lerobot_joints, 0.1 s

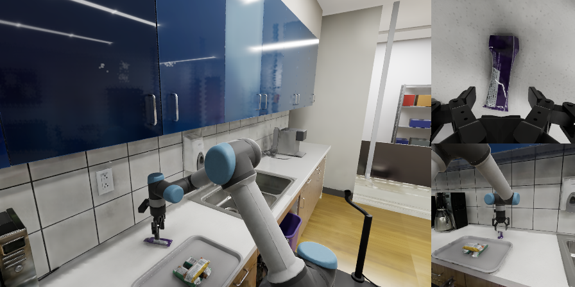R joints -186 -54 87 -123 -90 -38, 689 58 59, -1 0 -100, 52 -85 0, 72. Camera -75 666 727, 56 -80 -23, -82 -57 0
{"j1.pos": -186.3, "j2.pos": -53.6, "j3.pos": 86.8, "j4.pos": -122.8, "j5.pos": -90.3, "j6.pos": -37.9, "grip.pos": 85}

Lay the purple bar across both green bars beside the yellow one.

{"j1.pos": -185.8, "j2.pos": -51.4, "j3.pos": 85.9, "j4.pos": -124.3, "j5.pos": -89.8, "j6.pos": -33.8, "grip.pos": 85}
